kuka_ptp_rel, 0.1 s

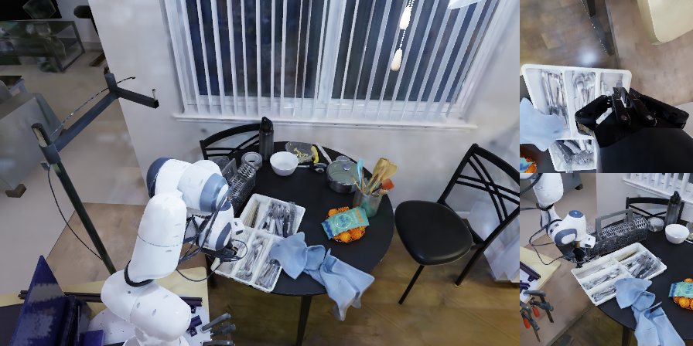R joints 52 33 7 -142 -5 175 2, 397 -207 106, 2 5 -100, 47 88 6, 15. Camera -482 -216 1399, 72 -12 -68, -17 -99 0

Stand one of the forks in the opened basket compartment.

PTP_REL {A1 -0.69, A2 -0.28, A3 0.71, A4 0.11, A5 0.38, A6 -0.82, A7 -0.01}
GRIP(0.0)
